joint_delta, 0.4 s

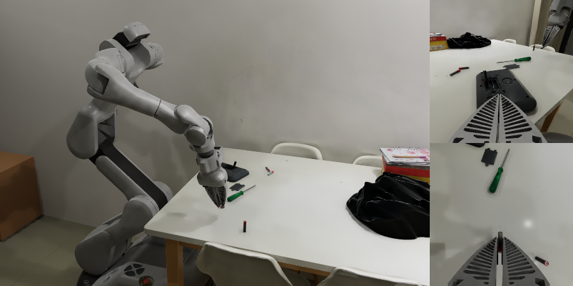R joints 55 -72 -130 -99 29 -12 51, 499 -296 70, 11 32 -94, 99 -3 10, 8. L joints 112 15 -14 -128 -7 -3 -32, 312 168 36, 76 -51 -40, -56 -83 -1, 0. Camera 967 -1675 838, -32 89 -34, 94 34 0

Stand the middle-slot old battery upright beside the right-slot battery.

R529634486422431304479492 L503501499501502518502500
